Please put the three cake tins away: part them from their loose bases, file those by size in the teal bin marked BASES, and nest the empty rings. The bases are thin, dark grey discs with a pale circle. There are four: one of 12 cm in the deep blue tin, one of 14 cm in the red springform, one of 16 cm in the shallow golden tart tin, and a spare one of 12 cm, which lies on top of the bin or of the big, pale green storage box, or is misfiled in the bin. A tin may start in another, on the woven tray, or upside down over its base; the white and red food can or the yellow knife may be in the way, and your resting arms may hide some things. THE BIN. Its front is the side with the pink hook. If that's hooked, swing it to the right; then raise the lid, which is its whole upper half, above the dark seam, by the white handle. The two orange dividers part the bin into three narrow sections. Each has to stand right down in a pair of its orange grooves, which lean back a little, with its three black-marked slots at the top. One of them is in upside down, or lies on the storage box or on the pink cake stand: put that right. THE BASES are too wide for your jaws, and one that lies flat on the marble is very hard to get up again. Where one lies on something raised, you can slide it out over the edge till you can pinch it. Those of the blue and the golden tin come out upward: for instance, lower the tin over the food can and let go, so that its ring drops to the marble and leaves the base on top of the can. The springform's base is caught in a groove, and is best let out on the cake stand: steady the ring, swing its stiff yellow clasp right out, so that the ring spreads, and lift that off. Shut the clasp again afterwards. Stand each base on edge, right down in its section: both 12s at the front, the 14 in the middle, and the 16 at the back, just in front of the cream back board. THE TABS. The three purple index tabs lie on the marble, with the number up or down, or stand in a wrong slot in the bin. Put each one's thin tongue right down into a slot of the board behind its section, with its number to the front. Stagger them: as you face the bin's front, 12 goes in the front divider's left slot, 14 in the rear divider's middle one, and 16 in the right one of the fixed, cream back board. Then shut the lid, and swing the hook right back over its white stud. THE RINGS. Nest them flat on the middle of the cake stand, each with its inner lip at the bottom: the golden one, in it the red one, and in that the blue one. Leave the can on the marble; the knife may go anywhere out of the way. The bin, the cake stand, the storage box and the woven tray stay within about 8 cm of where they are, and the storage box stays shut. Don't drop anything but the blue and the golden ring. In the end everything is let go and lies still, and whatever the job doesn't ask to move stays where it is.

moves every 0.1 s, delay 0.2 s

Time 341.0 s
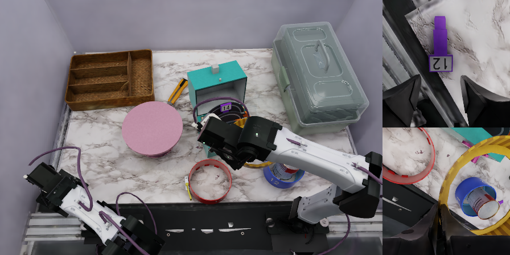C561 R527687324488591539563477574003 L397729307454586523543499590055

R423485500502450509498
R420487509504452512498
R418488517506453514498
R416494526508456516498
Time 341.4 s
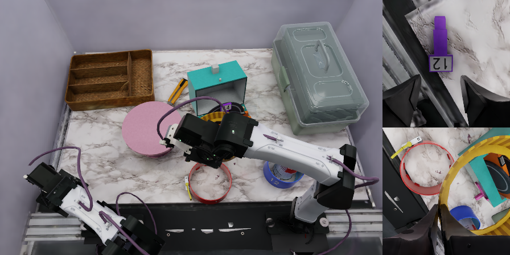C561 R508685323471592526524481595003 L397729307454586523543499590055

R416499534510459517498
R422506542510467517498
R425508544510472517498
R436509538508481515498
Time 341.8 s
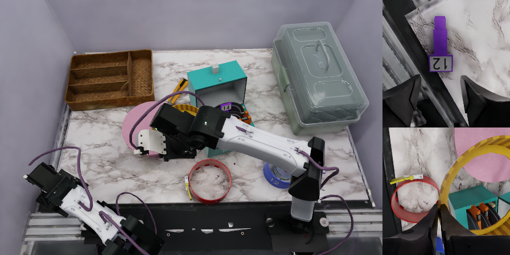C561 R487688330457589514487479597003 L397729307454586523543499590055

R446509531507488513498
R461508520505493512498
R471507513504496511498
R481508508503498510498
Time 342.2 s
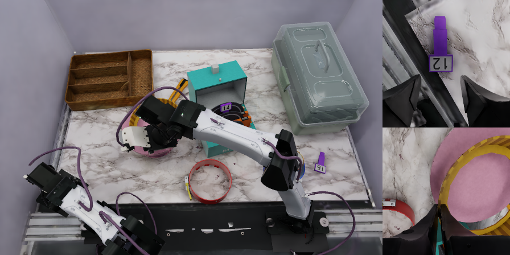C561 R472697340451587509472474593003 L397729307454586523543499590055

R489513505502499507498
R492508504501499506498
R490495505502499508497
R492491504502499507497
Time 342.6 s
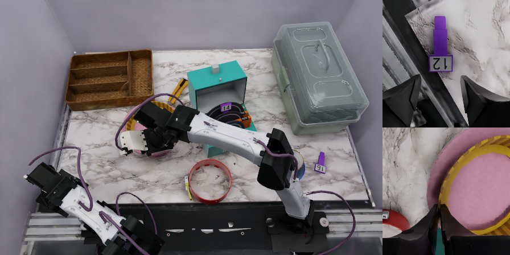C561 R469704341450586509471473592003 L397729307454586523543499590055

R493491504502499507497
R494491503501500506497
R495490503501500506497
R496490502501500505497
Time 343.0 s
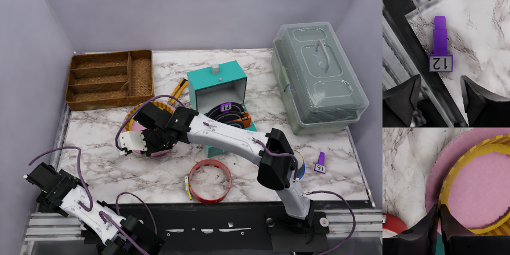C561 R468705342448585510471472592003 L397729307454586523543499590055

R496491502501500504497
R497491502501500504497
R497491501501500503497
R498492501
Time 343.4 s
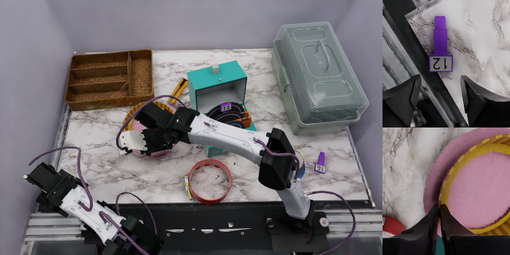C561 R468705342446584509472472592003 L397729307454586523543499590055

R499492500
R499492500
R499494500
R499496500
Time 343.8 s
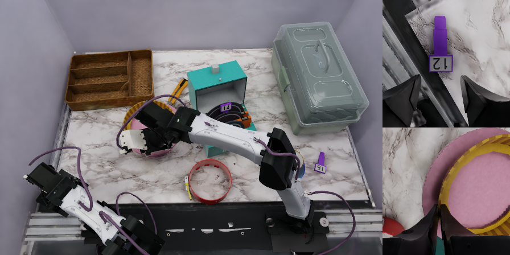C561 R467704343445583510472471592003 L397729307454586523543499590055

R499498500
hold
hold
hold
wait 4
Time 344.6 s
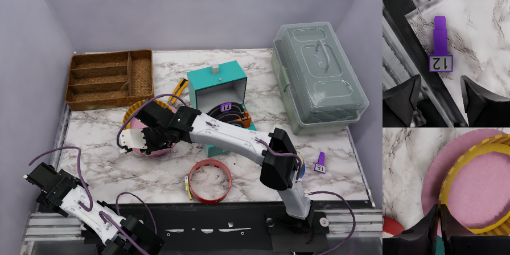C561 R467703343444582510472470591003 L397729307454586523543499590055

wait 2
R504499497497500499498
R507497494494499498498
R506499495494499499498
R505504498496500499498
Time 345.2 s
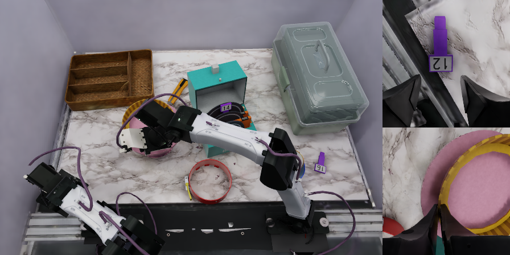C561 R467702342444582510472470591003 L397729307454586523543499590055

R506511499497501498498
R507515498497501497498
R506515498497501497498
R506513498498501498498
